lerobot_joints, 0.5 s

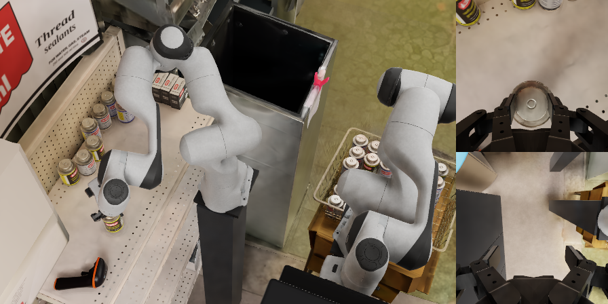R joints 0 -40 -1 -153 -1 112 45, -331 -242 309, 1 1 -100, 100 -1 1, 85. L joints 41 -63 -84 -156 -90 95 91, -250 544 115, 19 35 -92, 88 -47 0, 40. Camera -913 -152 1762, 52 21 -83, 38 -92 0
{"right_j1.pos": -0.1, "right_j2.pos": -39.8, "right_j3.pos": -0.7, "right_j4.pos": -152.7, "right_j5.pos": -1.1, "right_j6.pos": 112.1, "right_j7.pos": 45.1, "right_grip.pos": 100, "left_j1.pos": 40.8, "left_j2.pos": -63.1, "left_j3.pos": -83.6, "left_j4.pos": -155.5, "left_j5.pos": -89.8, "left_j6.pos": 95.0, "left_j7.pos": 91.4, "left_grip.pos": 48}

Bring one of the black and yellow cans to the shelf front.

{"right_j1.pos": -0.1, "right_j2.pos": -39.8, "right_j3.pos": -0.7, "right_j4.pos": -152.7, "right_j5.pos": -1.1, "right_j6.pos": 112.1, "right_j7.pos": 45.1, "right_grip.pos": 100, "left_j1.pos": 42.0, "left_j2.pos": -62.9, "left_j3.pos": -84.9, "left_j4.pos": -156.4, "left_j5.pos": -90.8, "left_j6.pos": 95.3, "left_j7.pos": 93.4, "left_grip.pos": 30}
